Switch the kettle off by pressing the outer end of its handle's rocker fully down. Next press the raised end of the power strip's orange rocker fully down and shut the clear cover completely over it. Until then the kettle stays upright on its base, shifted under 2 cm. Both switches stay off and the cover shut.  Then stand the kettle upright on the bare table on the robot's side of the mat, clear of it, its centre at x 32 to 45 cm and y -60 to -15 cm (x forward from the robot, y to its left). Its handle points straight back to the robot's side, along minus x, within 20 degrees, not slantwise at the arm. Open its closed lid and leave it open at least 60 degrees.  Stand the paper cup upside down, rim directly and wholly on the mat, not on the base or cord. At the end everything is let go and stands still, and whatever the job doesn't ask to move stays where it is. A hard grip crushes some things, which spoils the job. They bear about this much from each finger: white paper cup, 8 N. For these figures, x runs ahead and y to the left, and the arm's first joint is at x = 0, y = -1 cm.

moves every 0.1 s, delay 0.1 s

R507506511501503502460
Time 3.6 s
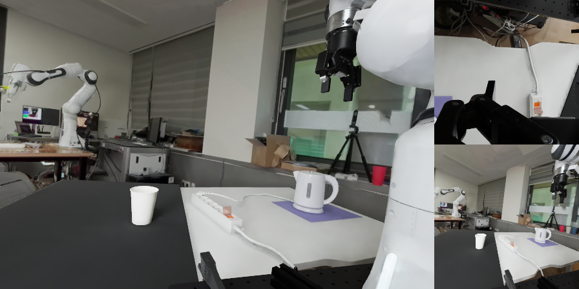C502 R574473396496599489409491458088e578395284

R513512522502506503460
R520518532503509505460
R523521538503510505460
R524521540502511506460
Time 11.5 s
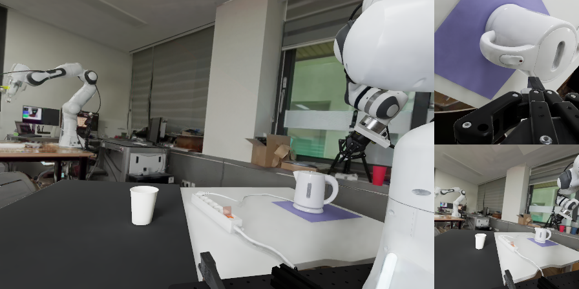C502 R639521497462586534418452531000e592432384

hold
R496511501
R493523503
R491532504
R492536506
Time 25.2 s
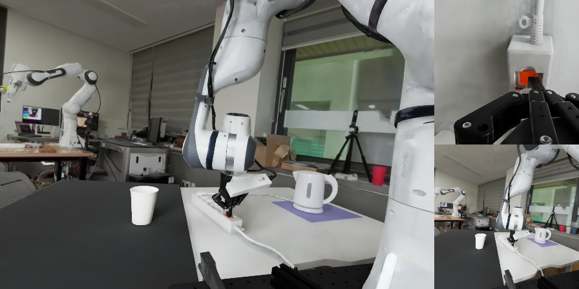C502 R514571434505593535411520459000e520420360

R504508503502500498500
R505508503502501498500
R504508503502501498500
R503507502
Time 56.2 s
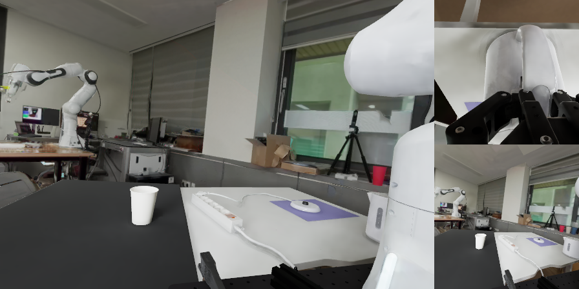C502 R663553423479586547407498463018e610410352

R510501513
R510501513
R510501513
R509501512
R508501509
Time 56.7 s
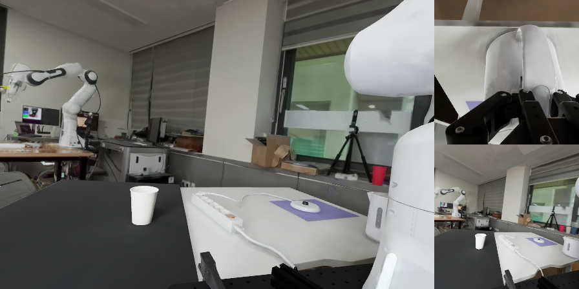C502 R664553424480585548407499463018e610410352

R505501506
R503501503
hold
hold
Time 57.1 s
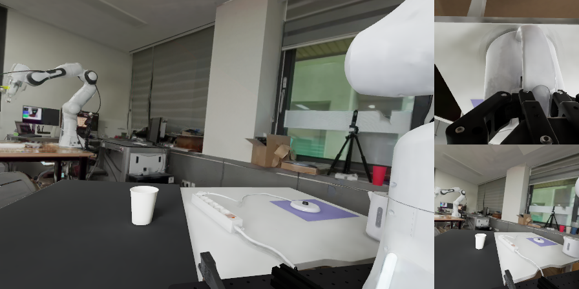C502 R666553426481585549407500464018e612412352

R498500499
R498500499
R498500499
R498500499
R498500499
R498500499
R498500499
R498500499
R498500499
R498500499
R498500499
R498500499
R498500499
R498500499499500500540
R498500499499500500540
R498500499499500500540
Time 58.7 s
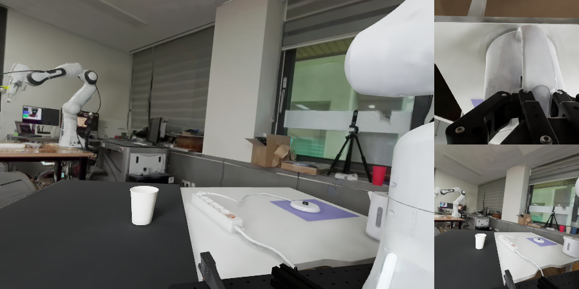C502 R666553426481585549407500464022e612412352

R499500498499500500540
R500500497499501500540
R500500497499501500540
R500501496499501500536
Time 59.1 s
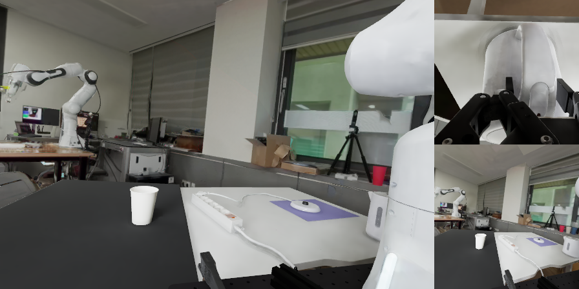C502 R665553427481585549407500463056e612412352

R500501497499501500528
R501500498500501500519
R501500499500500501511
hold
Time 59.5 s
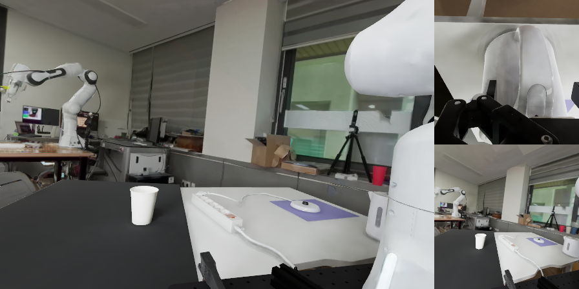C502 R665553426481585549407500463085e612412352

hold
hold
hold
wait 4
R503488494
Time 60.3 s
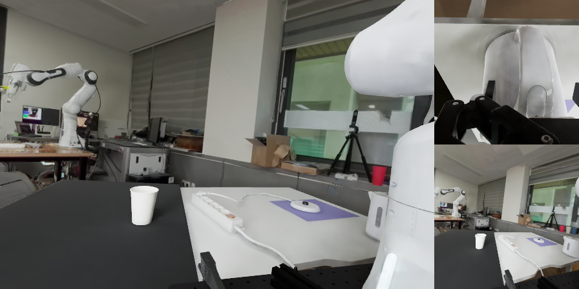C502 R665553426481585549407500464088e612411352

R507475487
R509465481499502501500
R509459477499505501500
R504461477497511504500
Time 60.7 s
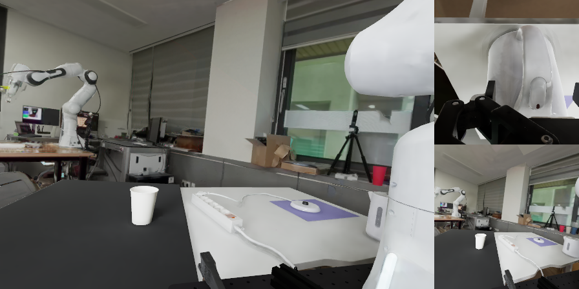C502 R668547423481585549406499465088e610409350

R500465478495516506500
R494474489493520508500
R490482500492521509500
R485490512492522510500
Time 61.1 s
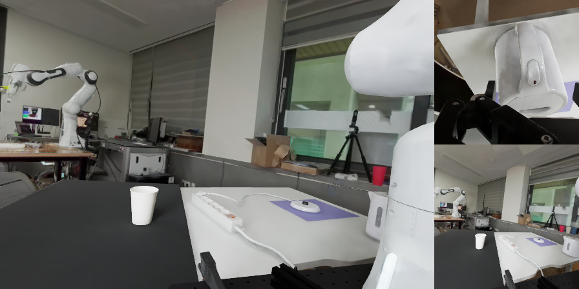C502 R671538419483585549403493478088e605404345

R484496519492523509500
R486500522491524509500
R489501522491524507500
R492501523491524507500
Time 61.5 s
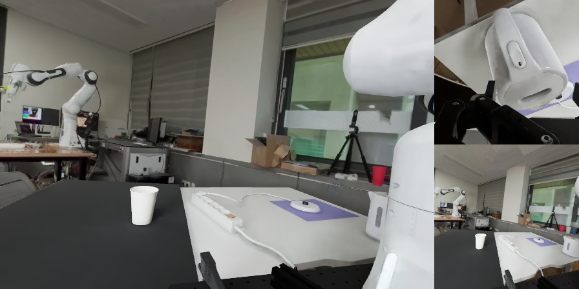C502 R666534425483587547402480502088e601402346

R494499524491524506500
R496499526491525506500
R497499527492525506500
R498500528492525506500
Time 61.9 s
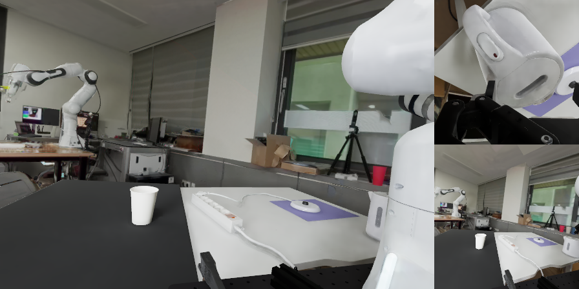C502 R661534433485589543410470530088e598402350

R498501528492525507500
R499503529492525507500
R500505530492525506500
R499507531491524506500
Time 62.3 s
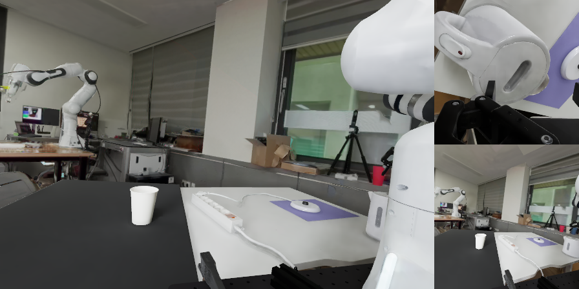C502 R657531440486591539424465554088e595402353

R500507529492523506500
R502508524494517504500
R503509521494516504500
R504510517495514504500
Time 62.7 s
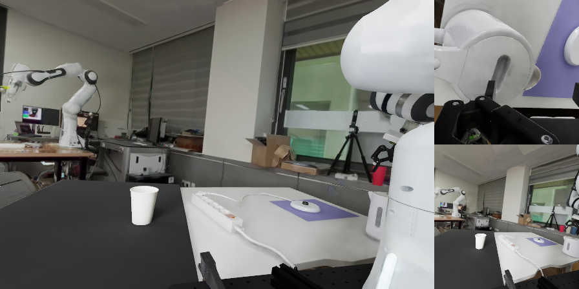C502 R654531447487592536440464572088e593404357

R504510516495514504500
R503509514496510504500
R503512510496510504500
R504514508495510504500
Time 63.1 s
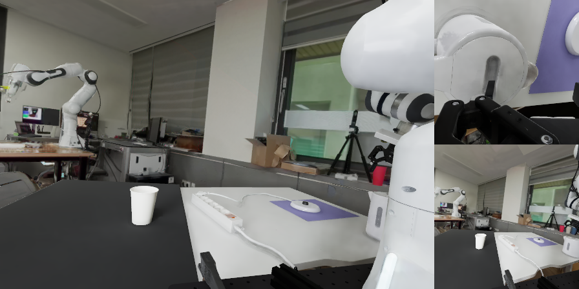C502 R654531451488593534452464580088e592405359

R504516506495510504500
R504517506495511504500
R503515505496507503500
R503512505497504502500
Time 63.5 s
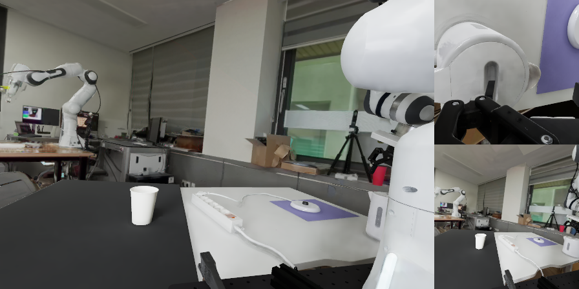C502 R654534451487594533463465586088e593407361

R503509505
R504508504
R504507504
R503507504
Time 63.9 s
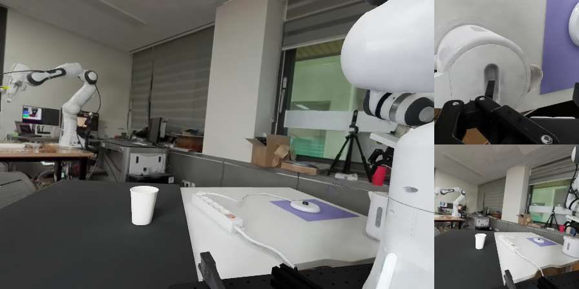C502 R654534452487594532466465588088e593408362

R503507504
R502505503
R501503502
hold
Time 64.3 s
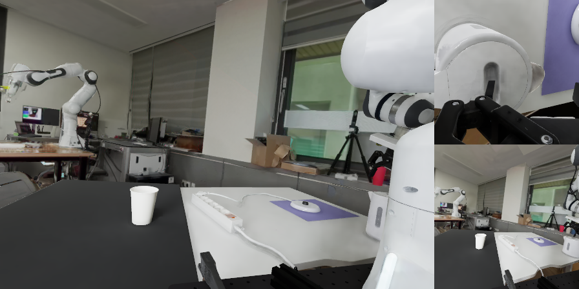C502 R655536452487594531466466588088e593409364

hold
R500498499
R499498499
R499499499
R499499499
R499499499
R499499499
R499499499
R499499499
R499499499
R499499499
R499499499
R499499499
R499499499
R499499499
R499499499
R499503500
R499507501
R499510502
R499513503
R500514504
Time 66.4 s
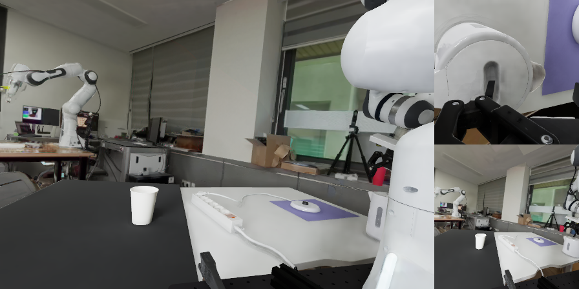C502 R655537453487594531466467588088e594410364

R500515505
R501514507
R501513508
R502512509
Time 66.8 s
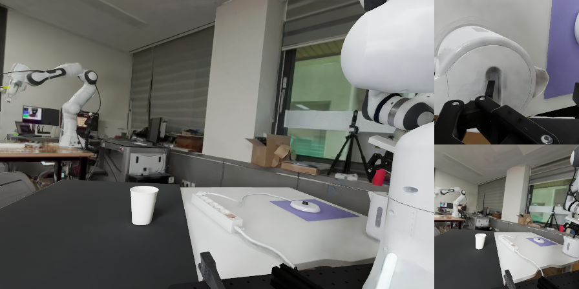C502 R654539452486595529466467588088e594410365

R503511510
R504511511
R504510512502501498500
R505510514503501498500
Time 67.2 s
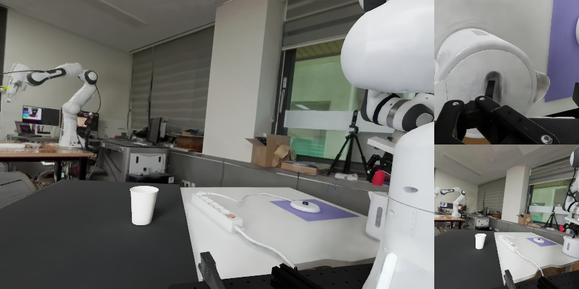C502 R653540452485595529466468588088e594411365

R505510514503501498500
R506510514503501498500
R507510513503501498500
R508509512503501498500
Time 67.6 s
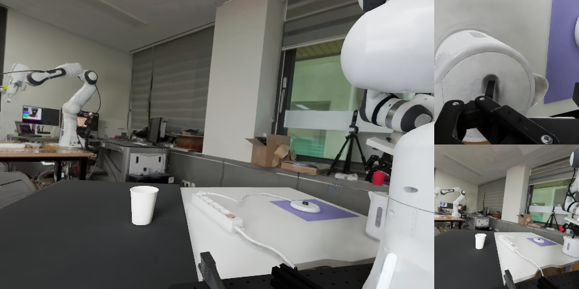C502 R652541453485594529465467588088e594411366

R508508511502501498500
R508508511502501497500
R508508511502501497500
R506508510502501498500
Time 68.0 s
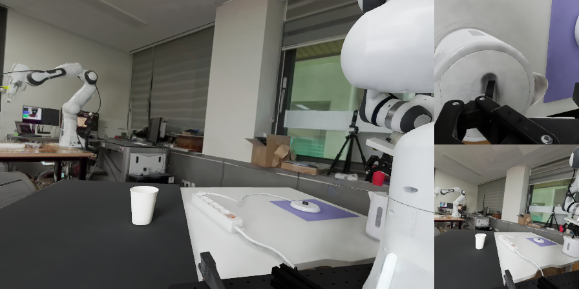C502 R653541454486594529466467588088e594412366

R504506507
R503503504
R501501502
hold
